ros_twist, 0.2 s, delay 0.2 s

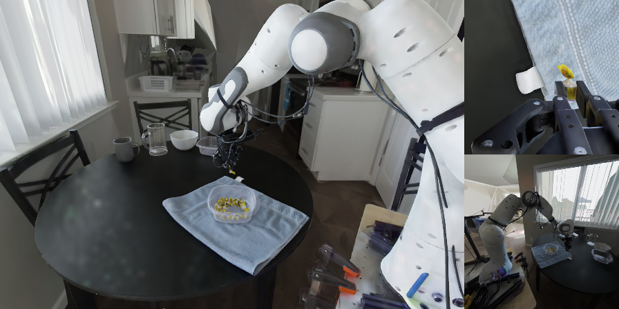R 641 -167 84, -6 -14 -99, 49 86 -16, 14. Camera 139 569 548, 51 -76 -41, -83 -56 2

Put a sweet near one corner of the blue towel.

twist: {linear: {x: 0.000, y: 0.004, z: -0.044}, angular: {x: 0.00, y: 0.00, z: 0.00}}
gripper: {position: 0.000}
